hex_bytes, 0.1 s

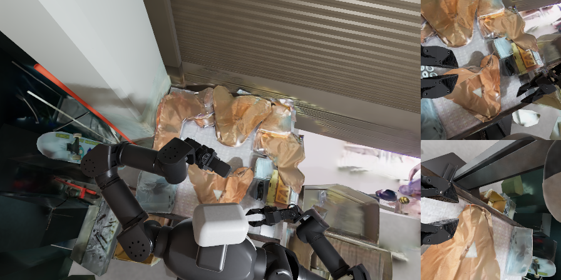R 204 1226 -58, -75 65 -13, -17 0 99, 29. L 28 950 174, 33 94 -4, -55 15 -82, 9. Camera 1368, 0 96 29, 100 0 0

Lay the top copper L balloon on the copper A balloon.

800800800800800800AD280184280D7EE8217DEFFF
